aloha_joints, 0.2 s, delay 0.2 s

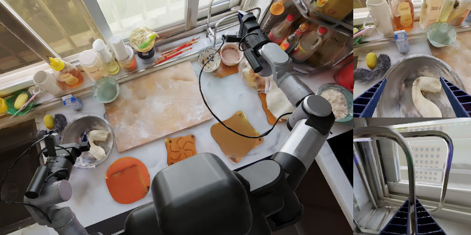R joints -43 -71 43 -65 9 7 -88, 645 -520 235, 96 -6 -28, 28 -1 96, 9. L joints -2 29 23 -125 48 74 101, 435 323 164, 77 -22 -60, -25 -97 2, 103. Camera 132 -9 1065, 22 -10 -97, -39 -92 0
[-0.037, 0.513, 0.409, -2.179, 0.840, 1.286, 1.760, 1.00, -0.756, -1.239, 0.744, -1.133, 0.160, 0.131, -1.535, 0.09]

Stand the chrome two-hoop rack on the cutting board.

[-0.037, 0.513, 0.409, -2.179, 0.840, 1.286, 1.760, 1.00, -0.723, -1.336, 0.734, -1.293, 0.125, 0.210, -1.516, 0.00]
